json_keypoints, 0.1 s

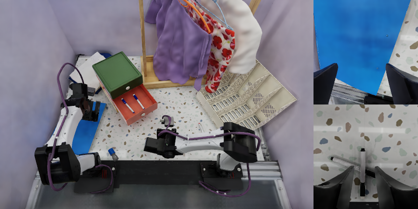R 140 -36 54, 69 0 -72, 1 -100 2, 39. L 236 380 109, 36 28 -89, 0 -96 -30, 86. Camera -167 11 968, 49 0 -87, 0 -100 0
{"right": {"points": [57.3, -35.7, 140.5, 139.9, -6.6, 53.3, 140.6, -65.9, 54.3]}, "left": {"points": [192.6, 346.7, 216.1, 236.1, 329.2, 93.6, 236.2, 430.4, 125.0]}}

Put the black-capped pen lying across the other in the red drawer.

{"right": {"points": [60.5, -32.1, 128.6, 142.2, -1.4, 41.0, 143.3, -61.4, 41.5]}, "left": {"points": [192.7, 346.8, 216.0, 236.1, 328.7, 93.3, 236.3, 430.7, 124.8]}}
